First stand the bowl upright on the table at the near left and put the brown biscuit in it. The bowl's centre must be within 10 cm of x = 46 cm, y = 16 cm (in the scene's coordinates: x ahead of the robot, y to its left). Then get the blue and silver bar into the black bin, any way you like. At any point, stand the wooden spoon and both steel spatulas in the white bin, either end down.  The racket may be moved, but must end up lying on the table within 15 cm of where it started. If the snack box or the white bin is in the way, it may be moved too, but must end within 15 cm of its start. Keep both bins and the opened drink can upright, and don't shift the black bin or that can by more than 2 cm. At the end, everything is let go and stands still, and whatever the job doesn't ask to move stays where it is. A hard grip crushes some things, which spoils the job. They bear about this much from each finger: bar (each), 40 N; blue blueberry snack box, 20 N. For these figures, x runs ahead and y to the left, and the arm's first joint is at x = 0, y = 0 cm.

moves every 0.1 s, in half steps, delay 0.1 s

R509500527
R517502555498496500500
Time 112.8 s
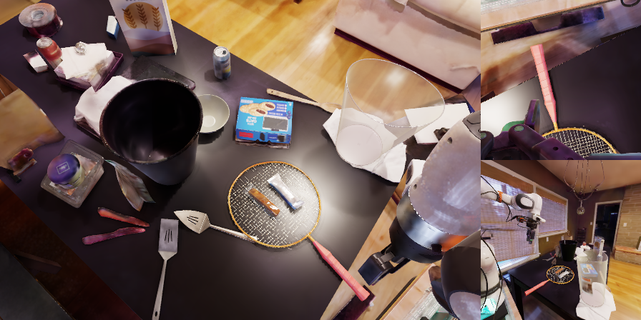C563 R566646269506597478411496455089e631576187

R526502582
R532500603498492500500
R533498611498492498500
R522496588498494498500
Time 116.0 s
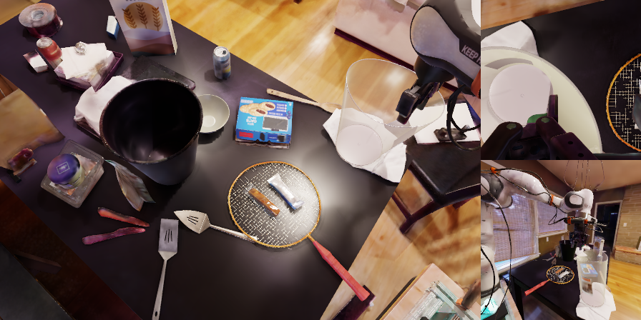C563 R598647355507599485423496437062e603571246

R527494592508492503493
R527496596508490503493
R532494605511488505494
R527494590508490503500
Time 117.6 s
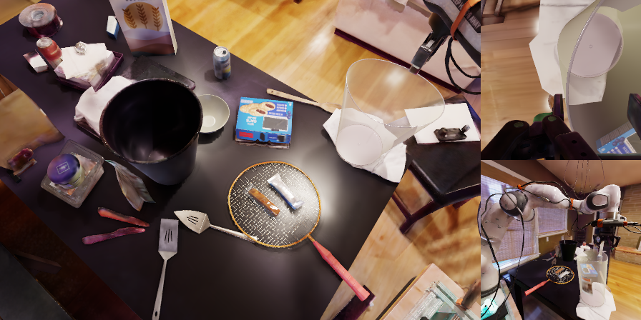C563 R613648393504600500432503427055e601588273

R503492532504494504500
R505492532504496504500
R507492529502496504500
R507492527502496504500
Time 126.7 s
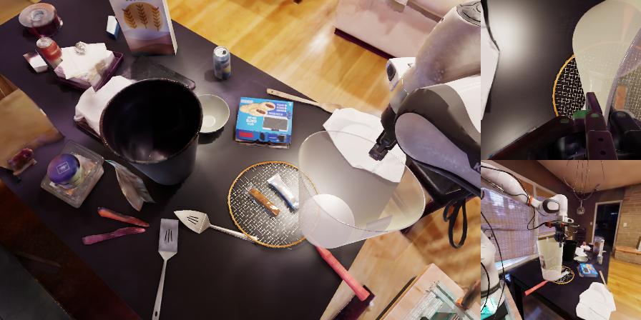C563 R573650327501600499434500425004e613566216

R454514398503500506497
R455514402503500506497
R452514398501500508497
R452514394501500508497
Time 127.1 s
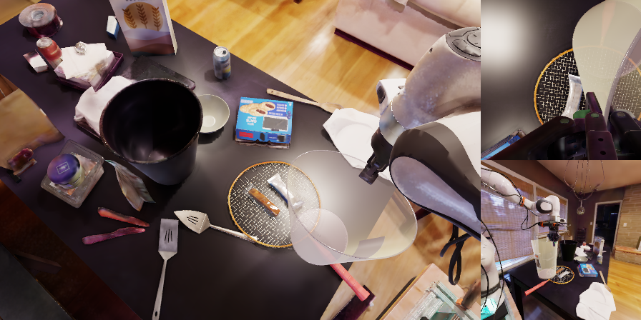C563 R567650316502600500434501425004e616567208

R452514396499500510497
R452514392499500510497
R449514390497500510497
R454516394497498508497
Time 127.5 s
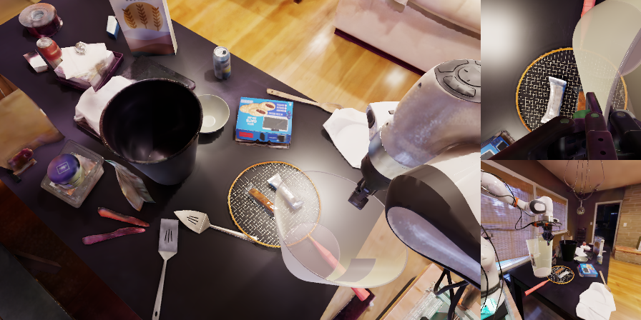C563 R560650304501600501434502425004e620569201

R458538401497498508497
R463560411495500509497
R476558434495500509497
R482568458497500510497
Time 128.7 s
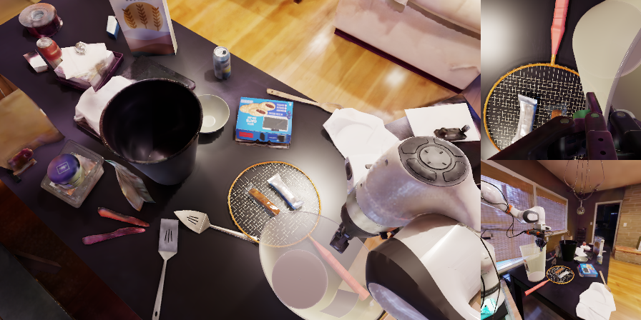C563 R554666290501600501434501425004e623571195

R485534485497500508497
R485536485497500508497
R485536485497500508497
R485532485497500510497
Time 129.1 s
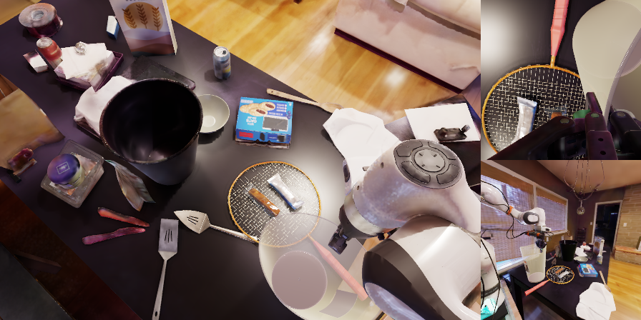C563 R554668290501600500434501425004e622571196

R485526485499500510497
R486522483499500510497
R486518483499500508497
R486516483497500508540
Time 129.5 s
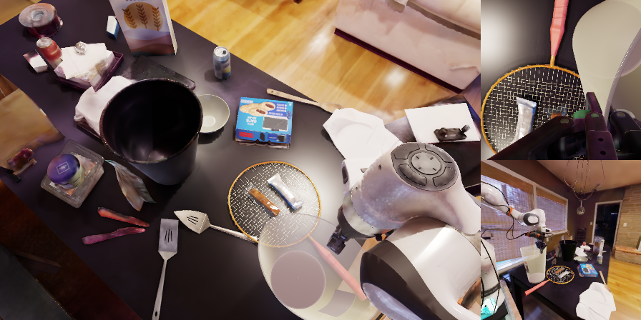C563 R554670290501600501434501425004e622570197

R486516483497500508540
R491514485499500508540
R497514488498500504534
R503510490498500502525
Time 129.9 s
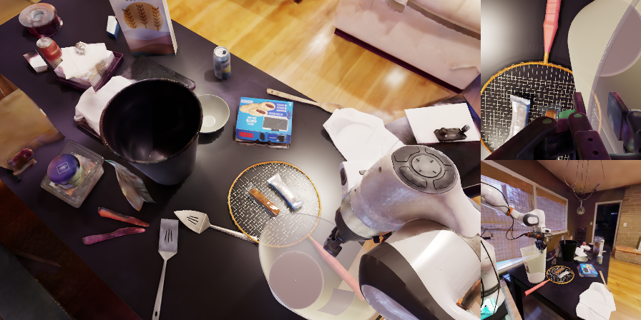C563 R552671289498600500434499425028e622570197

R503506494498500502516
R502500498500500502507
hold
hold
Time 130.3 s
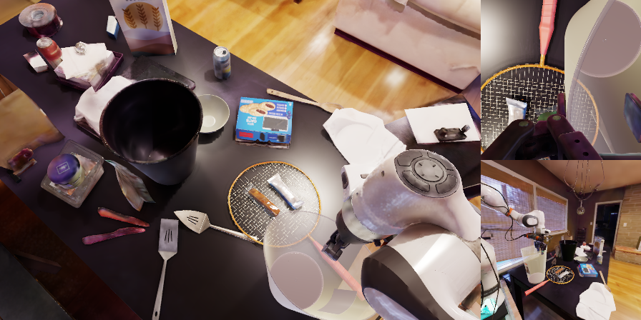C563 R552672288497600500433497425049e623571197

hold
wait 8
R502474504
R505446508
R511410531498498500500
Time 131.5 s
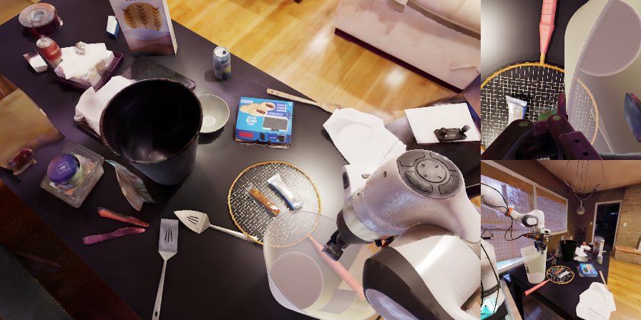C563 R552671288496600500434498425049e624571196

R519384552496496502500
R523400576494494505500
R527426590492494505500
R525456598490494503500
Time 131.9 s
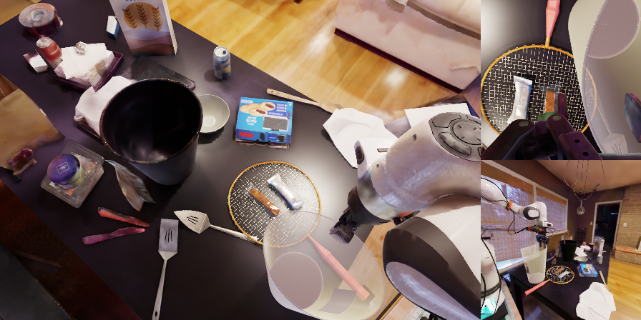C563 R553657295491600501436495424049e625571197

R517480575490496499500
R513498577490494499500
R510506583490494501500
R511508595492492503500
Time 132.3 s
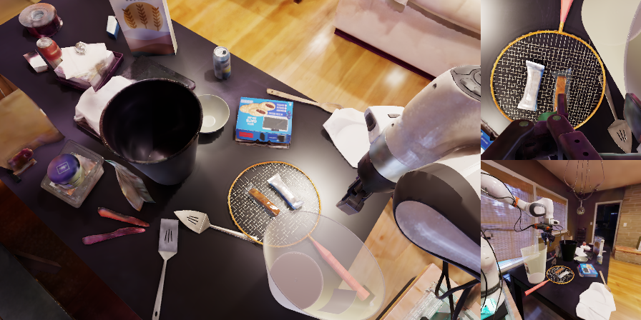C563 R556653306488599499438492422049e622569204

R507506578492496503500
R506520582496496502500
R502532586498494502500
R503540594500494504500
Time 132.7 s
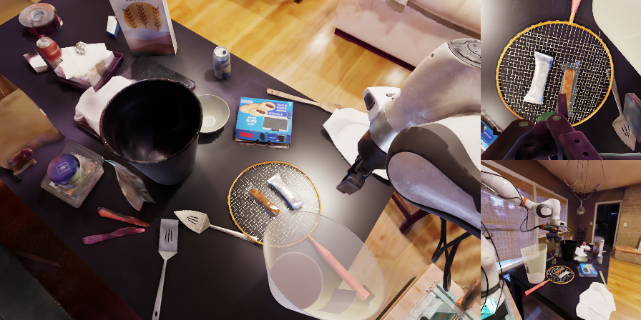C563 R557655316486599496441488420049e617567212

R503534576
R505540578500496502500
R504544582502494502500
R505550590504494504500
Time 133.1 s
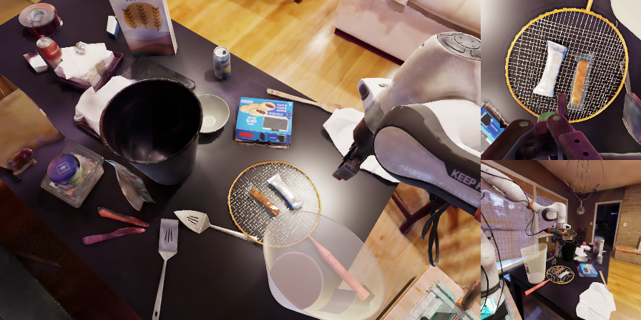C563 R558660326483599496444488418049e613566221

R505542574
R505544576502496502500
R506546582502496504500
R507552592504494504500
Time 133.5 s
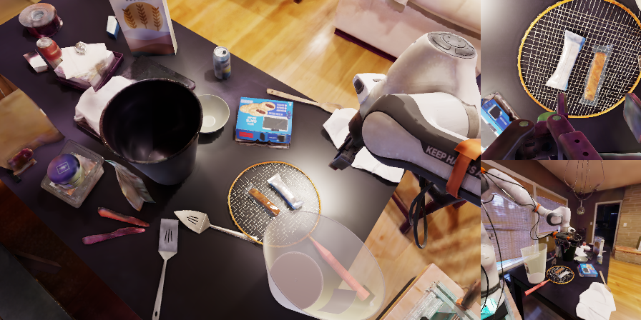C563 R558667336481598498446488416049e608567228

R507542576
R507546578502496502495
R506546582504496504495
R507552594507496505500
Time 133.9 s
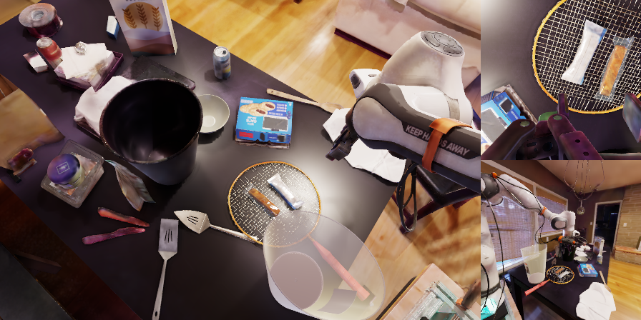C563 R559673345479598500449489415046e603568237

R507542576504496504500
R510546579504496504500
R508546586505496506500
R509550596507496505500
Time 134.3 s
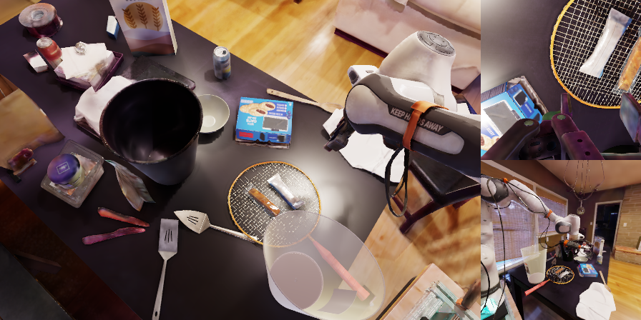C563 R560679355475597502451489414044e599571245

R509542577504498504500
R510546581504498504500
R506548586507496505500
R507552596509496507500
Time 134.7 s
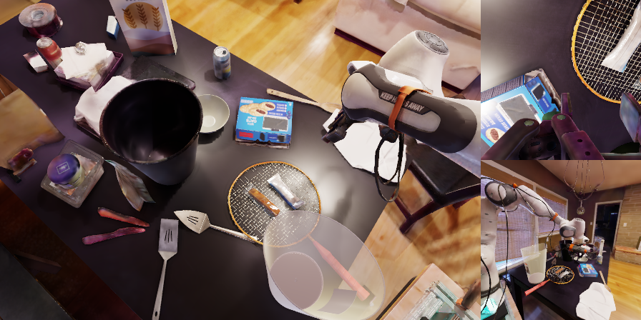C563 R561684365472596505452490413044e595575253

R507544578507498505500
R506546580507498505500
R504548586507498507500
R503552596509496509500
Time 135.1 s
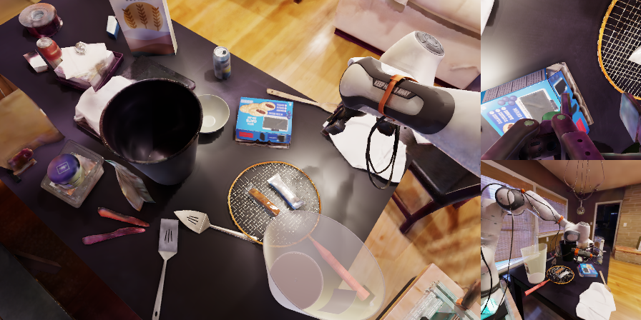C563 R563690375469595508453492412044e592580261

R503544578507498507500
R506550580507498507500
R504550584509498509500
R505554594509498511500
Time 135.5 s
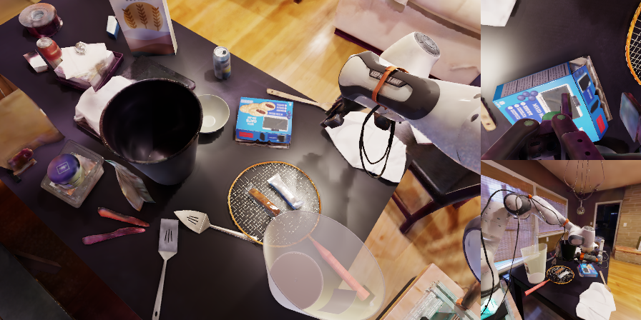C563 R565696385466593511454494411044e591586269

R503546578507500509500
R506550582509500509500
R504552586511500511500
R505556594511500513500
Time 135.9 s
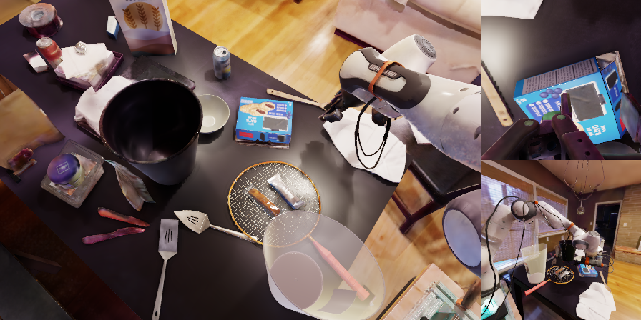C563 R566702395462591515455496411044e592593276

R505548576509500509500
R508552580509500509500
R506554586511502511500
R505558594513502515500
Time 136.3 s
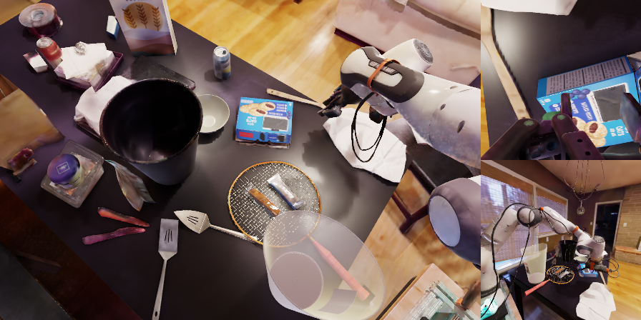C563 R568708404458589519455498411044e593600283

R503550578511502511500
R508554580511502513500
R508554586513502513500
R509556592515504515500
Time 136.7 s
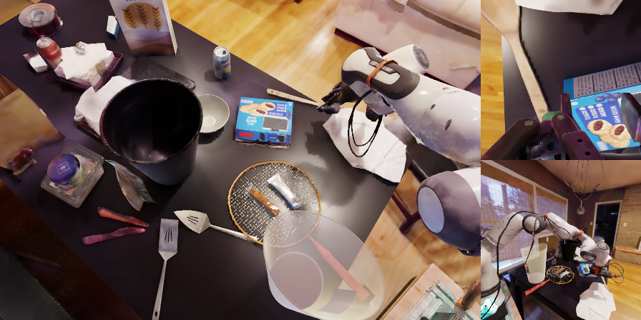C563 R569714413454585524454501411044e596610290

R507548578513504513500
R507546572511504513500
R504540568511502511500
R504536564511502511500
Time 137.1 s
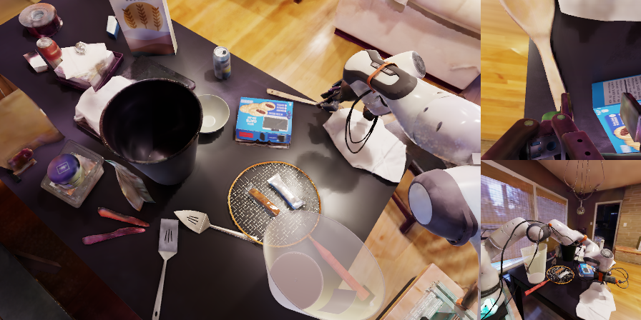C563 R571721422451582529453503412044e598620294

R504532558511502511500
R503530552509502509500
R502522540507502507500
R501518534507502507500
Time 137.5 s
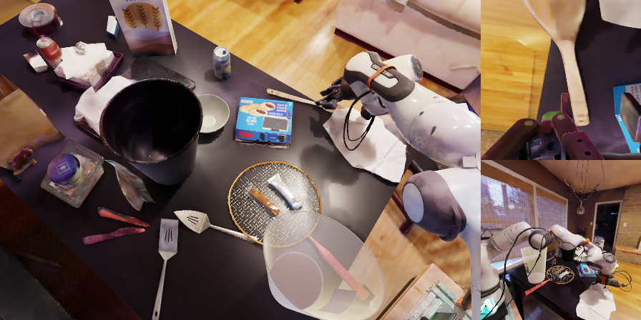C563 R572725428448579533452505412044e600628297

R501516530505502508500
R503516530505502508500
R503516530505502508500
R503518530505502508500
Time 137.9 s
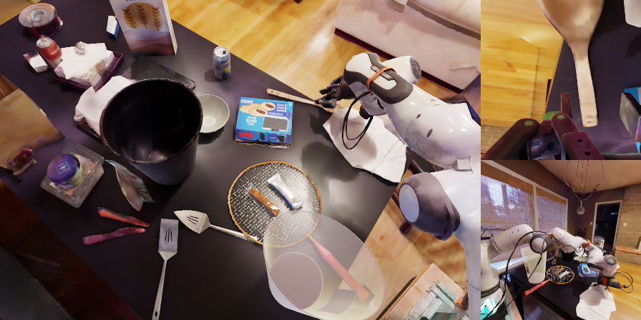C563 R572726431448578534452506413044e601632298

R502516526505502508500
R502514520503502508500
R502510516503502506500
R501508512503502506500
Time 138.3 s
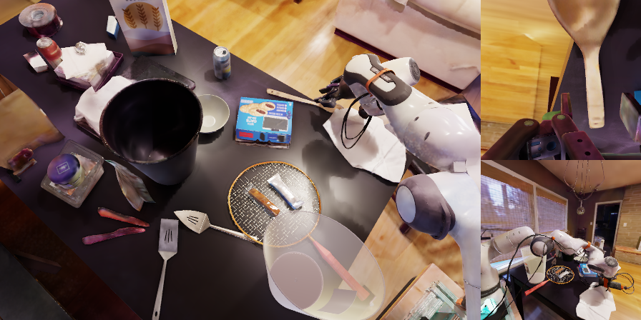C563 R572727433447577536451507413044e601636299

R501506510503500506500
R501506510
R503506508
R503506506
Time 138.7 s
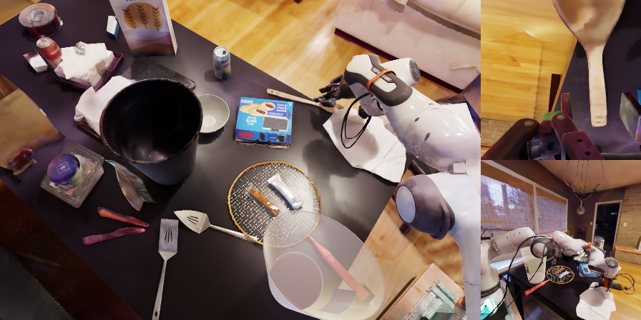C563 R572728434446576537451507413044e602637299

hold
hold
R496498498
R496496496
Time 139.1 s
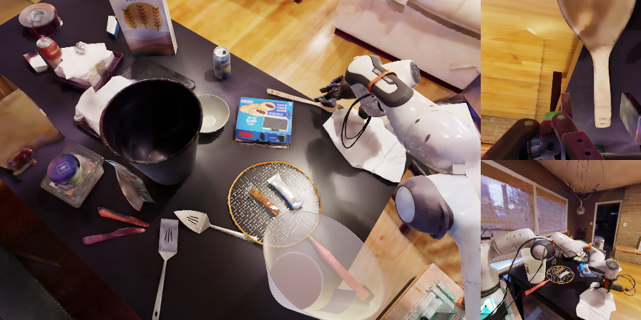C563 R573729435445575537450507413044e603639299

R498498496
R500498496
R500500496
R500500496
hold
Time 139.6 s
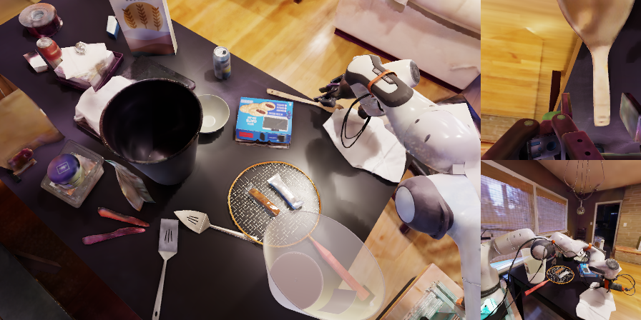C563 R572728435445575537451507413044e603639299

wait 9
R498504500
R496508502
R492514505502498498500
R491518507
R489522509504498496500
R489526513506498495500
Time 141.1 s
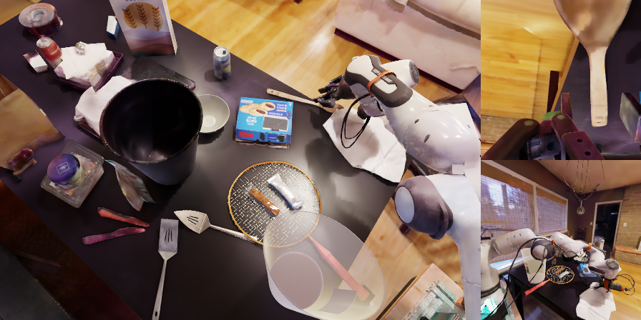C563 R571729434445575536452507413044e602640299

R490526517508498495500
R494524519508498495500
R496526520508500495500
R498526522508500495500
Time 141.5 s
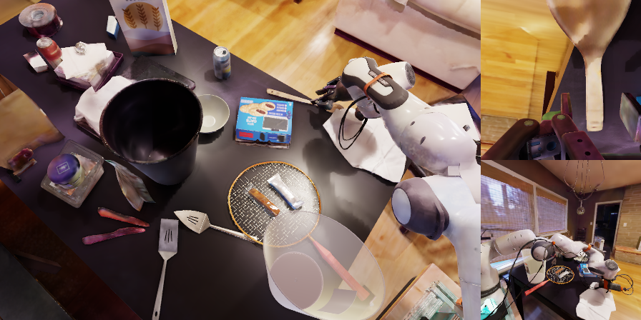C563 R570731434444575536454508412044e602641300

R498528522508500495500
R498528520506502495500
R498528518506502497500
R500528518506502497500
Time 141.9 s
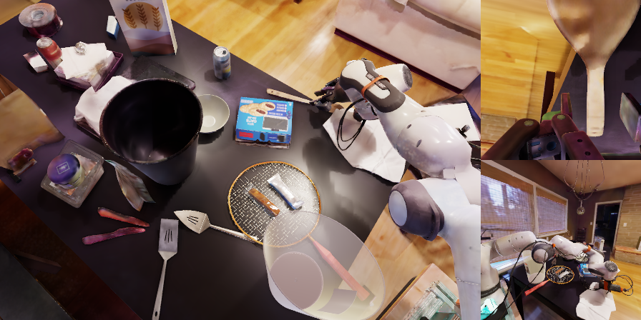C563 R569734435444575536454509411044e602645300

R502522518506502497500
R502522518506502497500
R502522518506502497500
R504524516504502498500
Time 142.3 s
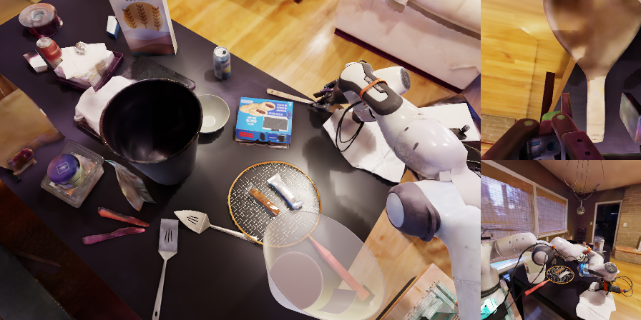C563 R569736435444575536455509411044e602647300

R504524516504502498500
R503526514
R503526514
R503526514
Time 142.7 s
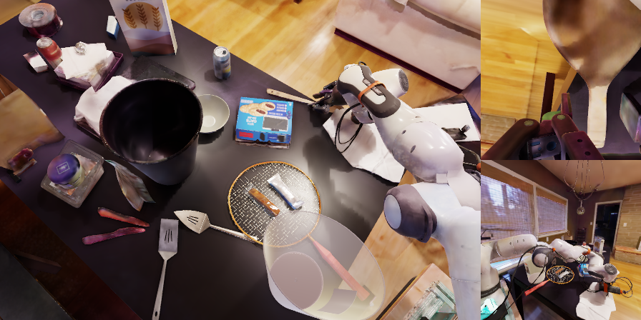C563 R569738435444575536455510411044e602650300

R503524514
R500500500500500500500
R500500500
hold
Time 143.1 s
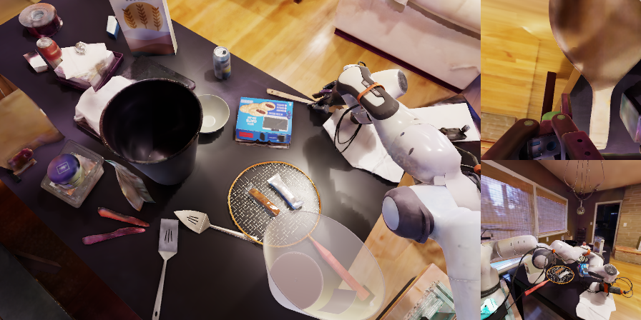C563 R568739436444574537455511411044e602652300

hold
R500500500500500500460
R500500500500500500460
R502500500500500500460
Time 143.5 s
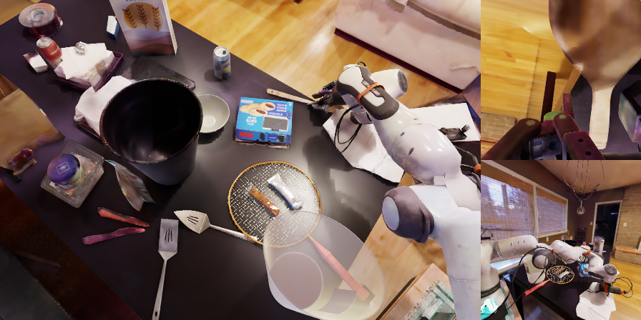C563 R568739436444574537455511411037e602652300

R502502500500500500468
R502502500500500500478
R502502500500502500486
R502504500500502500486
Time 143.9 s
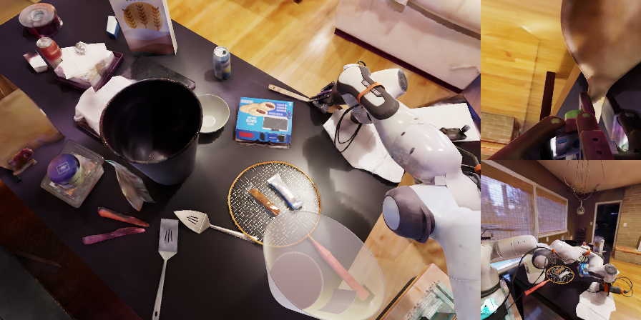C563 R568738436444574537456511411014e602652300

R502502500500502500486
hold
hold
hold
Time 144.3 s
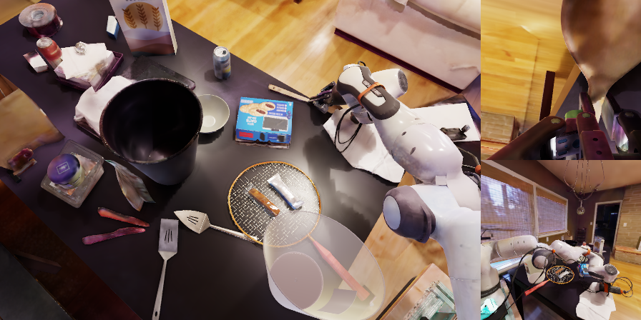C563 R568738436444574537456511411014e602652300

hold
hold
hold
hold
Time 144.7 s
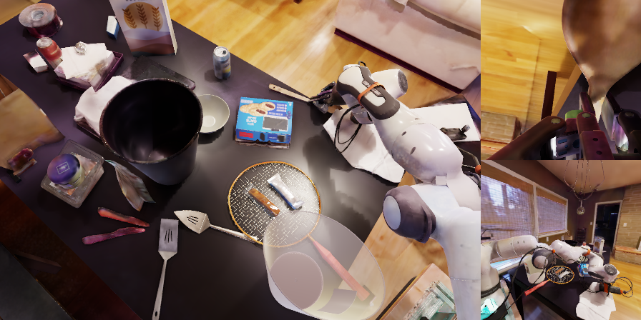C563 R568738436444574537455511411014e602652300

hold
hold
hold
hold
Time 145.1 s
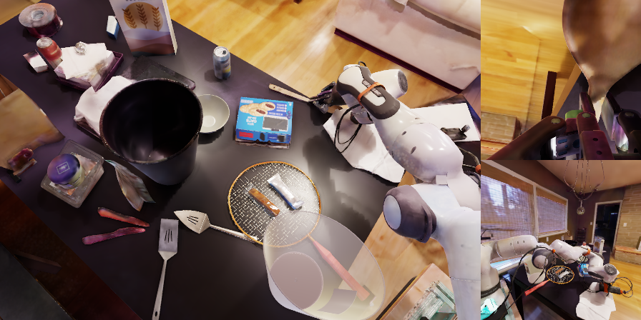C563 R568738436444574537455511411014e602651300

R494494505
R487484509
R483460508
R480434506
R482408502
R487392495
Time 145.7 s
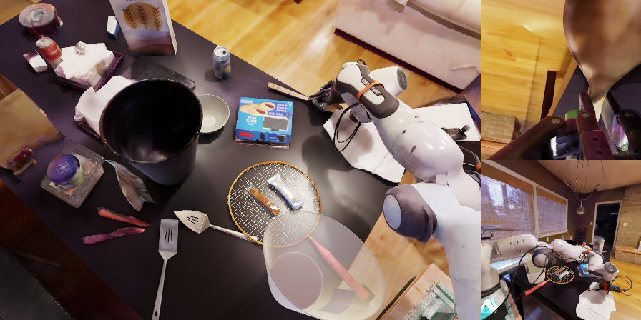C563 R567735436444574537455511411014e601649300

R491398491
R495410486
R497442488
R499468490
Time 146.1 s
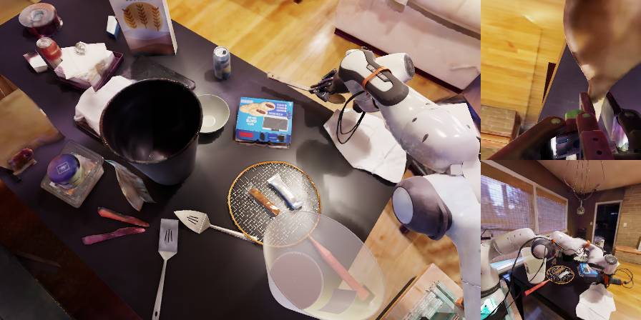C563 R565722436444574538456512411014e601638299

R499486494
R500492498
R498492502
R498488504
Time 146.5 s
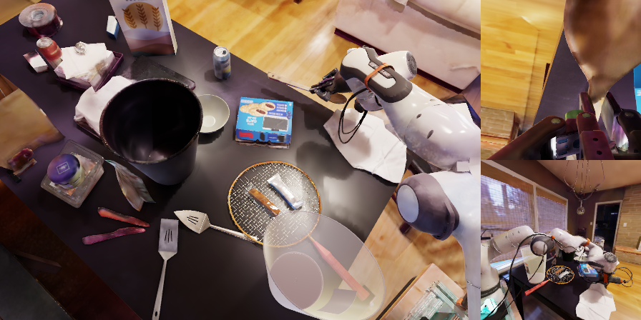C563 R565720435444575537456510411014e601634299

R499486506
R498488504
R500494504
hold
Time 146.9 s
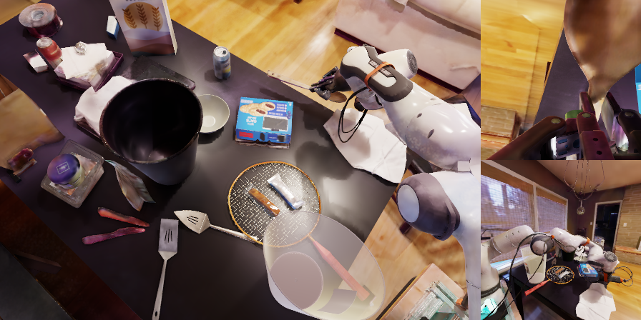C563 R565719435444574537455511411014e600633298

hold
hold
hold
hold
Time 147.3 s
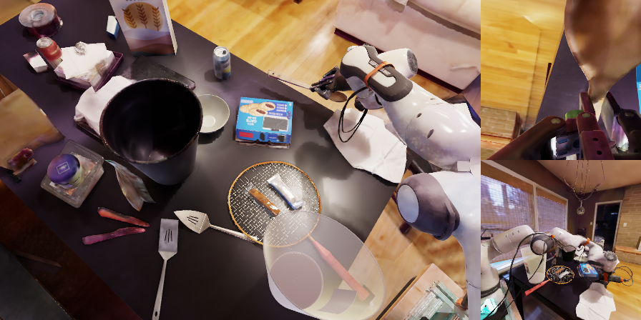C563 R565719435445575537455511411014e600633298

hold
R496482478496498496490
R492462457491498493490
R486432421483496488490
R486404391478494484490
R483388367474492482490
